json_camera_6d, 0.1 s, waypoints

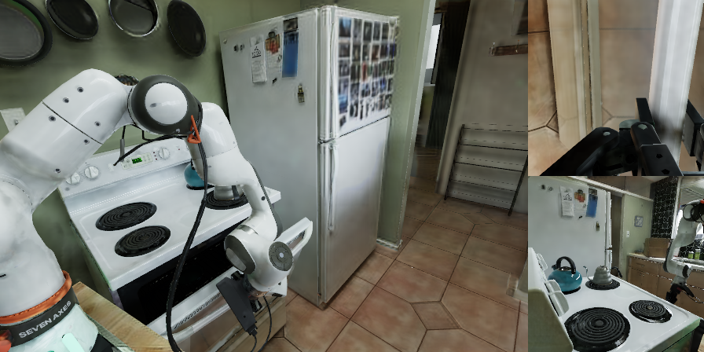R -84 403 856, -36 63 69, -60 -72 34, 24. Camera 545, -8 -92 -37
{"arm": {"position": [-0.084, 0.403, 0.856], "rotation": [-0.709, 0.295, -0.641, -0.605, -0.722, 0.338], "gripper": 0.024}}

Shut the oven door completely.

{"arm": {"position": [-0.125, 0.373, 0.886], "rotation": [-0.705, 0.298, -0.643, -0.608, -0.721, 0.332], "gripper": 0.000}}
